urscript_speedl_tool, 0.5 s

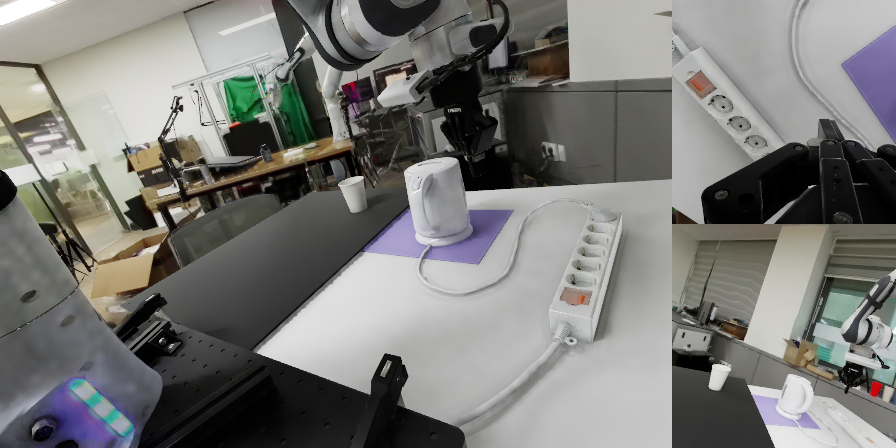R 192 171 539, 12 99 -1, -18 3 98, 0. Camera 382, -10 34 93, 96 28 0

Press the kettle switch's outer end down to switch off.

speedl(in_tool([0.023, 0.216, -0.028, -0.11, 0.09, -1.01]), a=5)
rq_move(255)
